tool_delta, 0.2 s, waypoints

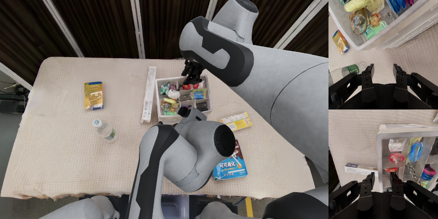R 93 607 381, -33 95 -3, 11 0 -99, 34. L 6 669 170, -40 87 27, 79 48 -38, 42. Camera 849, 1 93 37, 100 -1 0

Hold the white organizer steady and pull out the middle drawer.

R499496505499499499466 L515527489486511471499
